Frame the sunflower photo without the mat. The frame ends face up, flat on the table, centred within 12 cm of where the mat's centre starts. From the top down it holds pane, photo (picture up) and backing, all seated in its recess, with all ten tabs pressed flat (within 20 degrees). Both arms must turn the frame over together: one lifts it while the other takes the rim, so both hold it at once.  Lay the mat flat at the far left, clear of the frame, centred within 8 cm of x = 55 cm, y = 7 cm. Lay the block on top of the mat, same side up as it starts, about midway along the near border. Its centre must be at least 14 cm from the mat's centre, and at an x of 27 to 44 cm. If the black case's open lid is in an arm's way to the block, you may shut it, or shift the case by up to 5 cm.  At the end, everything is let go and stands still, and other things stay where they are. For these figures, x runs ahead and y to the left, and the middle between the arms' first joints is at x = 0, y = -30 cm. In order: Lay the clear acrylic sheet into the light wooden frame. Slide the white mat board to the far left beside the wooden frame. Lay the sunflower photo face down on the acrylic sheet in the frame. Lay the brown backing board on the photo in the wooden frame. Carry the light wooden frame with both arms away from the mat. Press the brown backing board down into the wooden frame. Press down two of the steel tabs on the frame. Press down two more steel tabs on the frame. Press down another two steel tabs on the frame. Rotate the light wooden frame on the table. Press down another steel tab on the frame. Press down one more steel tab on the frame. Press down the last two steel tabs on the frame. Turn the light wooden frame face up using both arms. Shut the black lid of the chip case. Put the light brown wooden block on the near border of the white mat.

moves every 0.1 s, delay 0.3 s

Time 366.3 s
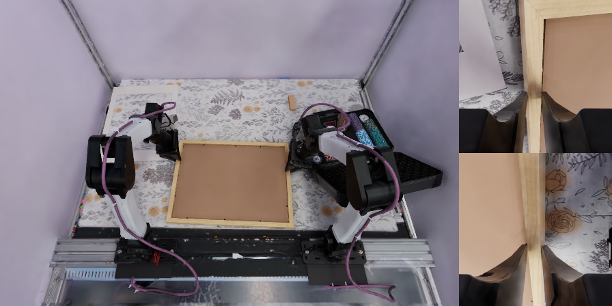C559 R550731371470593522594532492019 L444732383532593520595469495019

R484511500493496496500 L518512493490504506500
R487514501489495490500 L515513495488505512500
R491516501488495486500 L511514496487505516500
R494516501490495484500 L509514497488504518500
R496517501492496483500 L506514498489502518500
R496517502494497485500 L505514498492501516500
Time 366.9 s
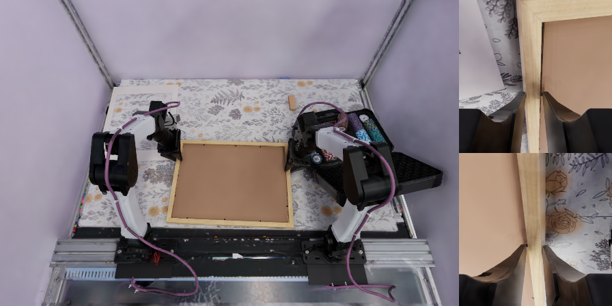C559 R549732371476596513597525492020 L445732383524596513597477494021

R497516502495498486500 L504514498493500513500
R497516502497500490500 L504513498496500509500
R497516502498500493500 L504513498496499506500
R499505502501501496500 L501503499498499503500
R501495501502501498500 L498493499499499502500
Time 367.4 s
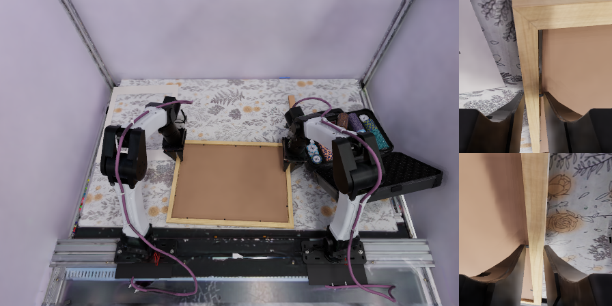C559 R549733371489599503599511495021 L445733383509600504599491492022

R501492501503501498505 L498491499500499501504
R502490501504501498505 L497489499501499502500
R502487501507501504500 L496485499503499496500
R503483501510502509500 L496482499506498489500
R504479502513503516500 L495479499508498482500
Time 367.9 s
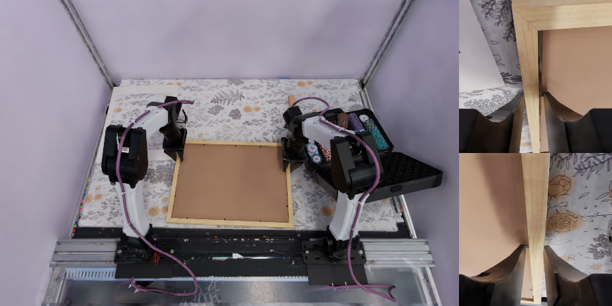C559 R549733371490599503599510495025 L445733383509600504599492492025

R504478505515503520500 L495475501511497478500
R501481508513501516500 L497475504510498483500
R496485509510499511500 L500477506508500490500
R493488509507497506500 L505479507507501495500
R493490506505497503500 L507481505505502497500
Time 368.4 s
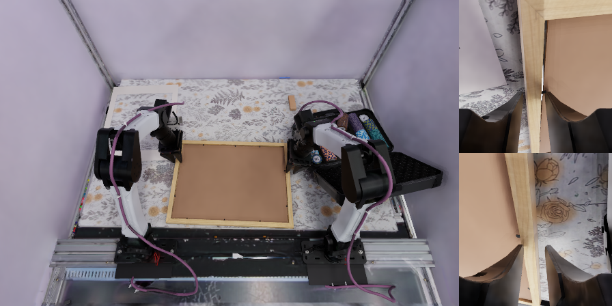C559 R552730369477596513596525490026 L442732381525596508597475497025

R496491503504498502500 L506481504505501497500
R497491502503498501500 L505481503504501498500
R497491502503498501500 L504482503504501498500
R498493501 L503486502503501499500
R498495501 L502491501
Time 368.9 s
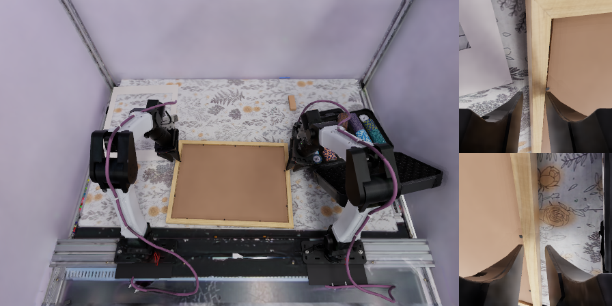C559 R551729371472595517595529492026 L442731383529595511596471496025

R499498500 L501497500
hold
hold
hold
hold
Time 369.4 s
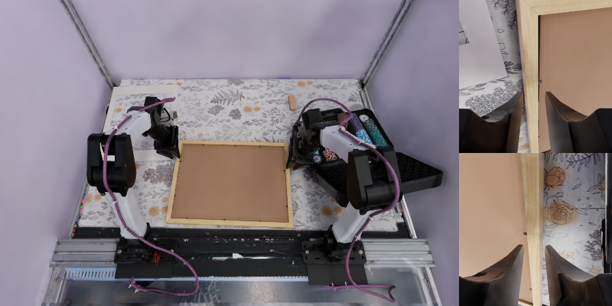C559 R551727371471594519595530494026 L443727383530594514595471494025

L500502500
L500502500
L500502500
L500502500
L500502500
L500502500
L500502500
L499502500
L499502500
L500502500
L500502500
R498485500 L501497501
R497470498 L502493501
R496457496 L504488501
R497464494 L503491500
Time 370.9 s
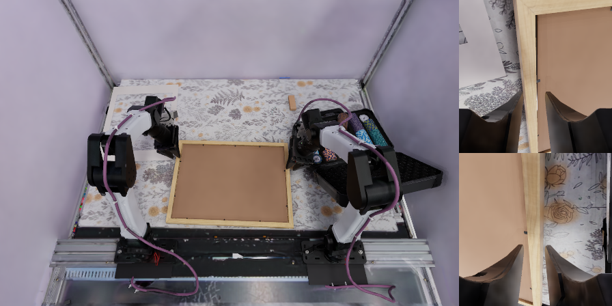C559 R551727371471594518595530494026 L443727383530594514595471494025

R498463490 L506492499500505500511
R498465486497502499500 L508493500501511500511
R498466487496502499500 L509493500502514500508
R497461488502496498534 L514496503503519499500
R499460486507490497534 L518499503503522499500
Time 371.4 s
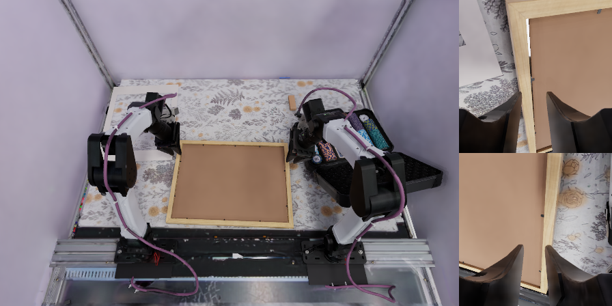C559 R549713371471594520595531497026 L445723385530594515595471490035

R499463484511485496525 L522501504503525498500
R501465486515481495500 L524501505504527498500
R502469488516479494500 L524500505505528498500
R502471490517478493500 L523499506505528498500
R502472492517478493500 L523499506505528498500
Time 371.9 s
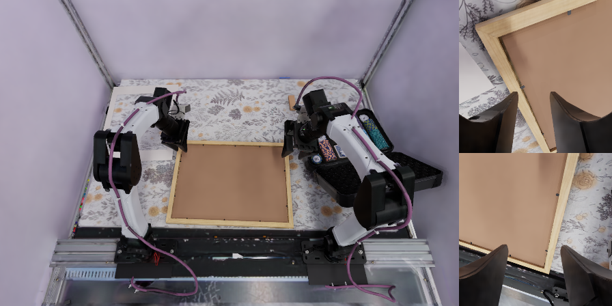C559 R546698367468591525595530511059 L452722388534593512589472465036

R502471493518477493500 L523499506504528497500
R502471494519478493500 L523500504504528497500
R502470494519477493500 L522500503504529498500
R501470494519477494500 L523500503504529498500
R501470494519478494500 L523500503504529498500
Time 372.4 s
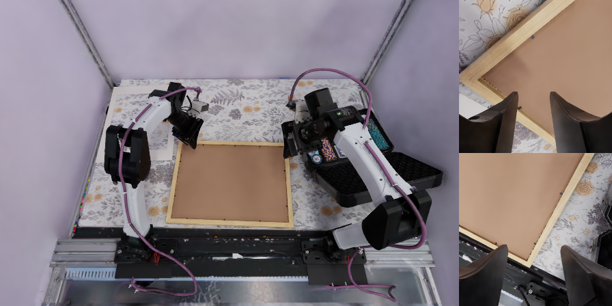C559 R545686362464587534589520542059 L461721393539592507572474436036

R500470494519478494500 L523500503504529498500
R499470493519477494500 L522501502503528498500
R498469494519477495500 L522500502503528498500
R497470494518476495500 L522500502503528498500
R496470494518476495500 L521501501503529498500
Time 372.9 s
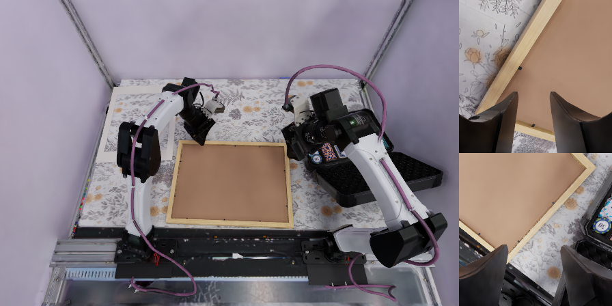C559 R544675359458580542574503567059 L470720397541591501546480413036

R494470493518475496500 L521501500502529498500
R494470492518475496500 L519505499502529498500
R494470492518475496500 L517509497502529498500
R493469491518475496500 L511518494499521499500
R493470492518475496500 L508523494498513499500
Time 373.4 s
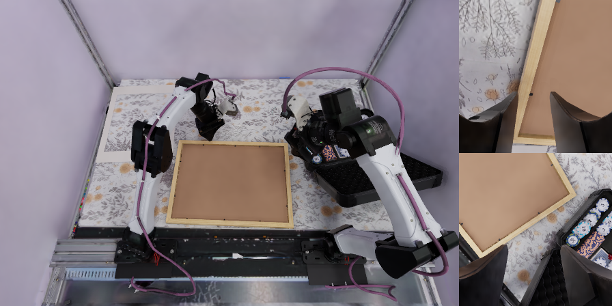C559 R544663356450573547553483583059 L479720402541591495514488402036

R494480494512482497500 L505519494497506499500
R494482495511483497500 L503512495498503498500
R494484495510484498500 L501508494497502498500
R494483496511484498500 L501508494497501498500
R495488497508488499500 L502505495498501498500
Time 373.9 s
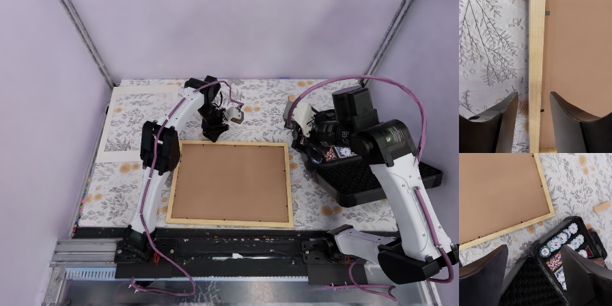C559 R543653352442567547530464588059 L482725402540591489497489401036

R496490498507490499500 L501505495
R496491499506491499500 L501504495
R496489499506492500500 L501501498
R496489499506492500500 L501498500
R496490500505492500500 L501496501
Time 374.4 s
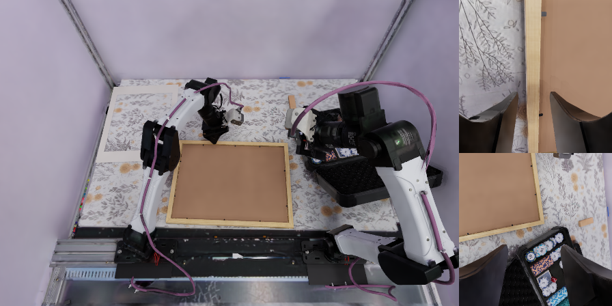C559 R542648350437564544516455588059 L482727401540590486496487401036

R497491500505492500500 L500497501
R497493501504494500500 L499497500
R497498503502496500500 L499497500
R498501504 L499497500
R498501505 L499496501
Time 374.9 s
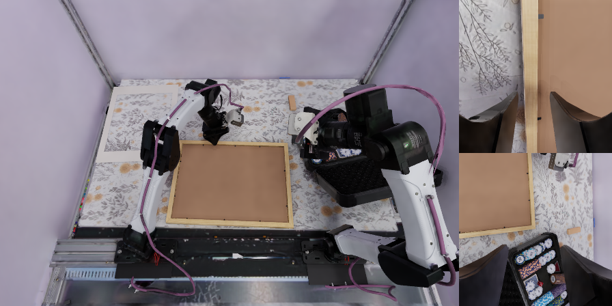C559 R541644348433561543507448585059 L483727400541590486496486401036

R498501505 L499496501
R498501505 L500496501
R498501505 L499496501
R498500505 L500496501
R499500504 L500496501
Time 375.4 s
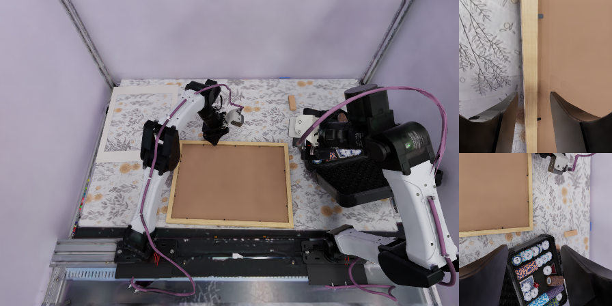C559 R541644348433561542505448585059 L483728400541590486496486401036

R499499503 L500496501
R500498502 L500496501
R500498502 L500496501
L500497501
L500497502
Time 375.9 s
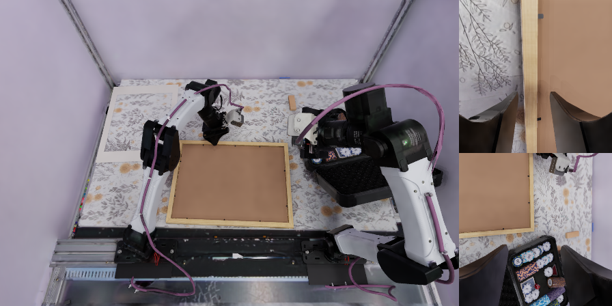C559 R540644349433561541505448586059 L483728400541590486496486401036

L500498501
hold
hold
hold
L499505500
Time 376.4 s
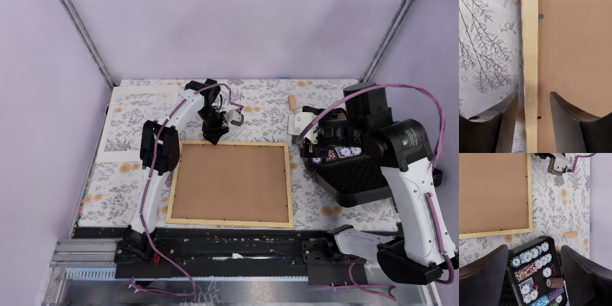C559 R540644349432561542506448585059 L483727400541590486496487401036

L499509500
L499511500499499501500
L498514499
L498515499
L498516498
L498516499
L498516500
L498515499
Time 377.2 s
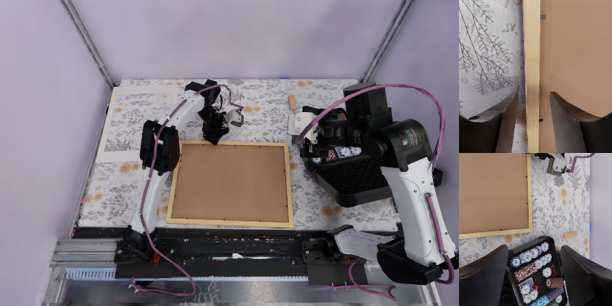C559 R540644349432561542506448585059 L483729401542590487496487401036

L498513498
L498511498
L498509499
L498509499
L498509498
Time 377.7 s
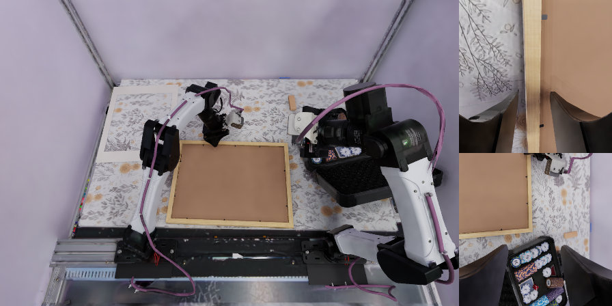C559 R540644349432561542506448585059 L483731401542590487496488401036

L498508498
L498507498499499501464
L499505499499499501464
L499504500499499501476
L498504499499499501485
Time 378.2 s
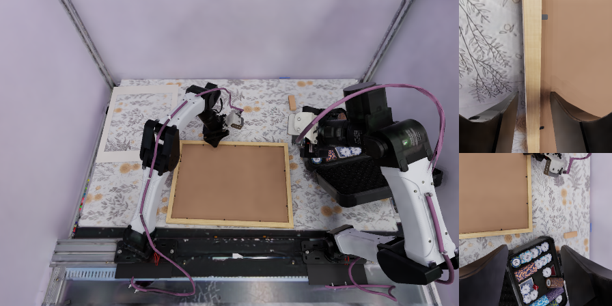C559 R540644349432561542506448585059 L483732400542590487496487401024

L498504499499499501485
L499503499499499501485
L499503499
L499503499
L499503499
L499503499
L499503499
L499503499
L499503499
L499503499
L499495498502500501490
L499487498505500500490
L499478500509500500490
L499470502513500500490
L500456507519501500490
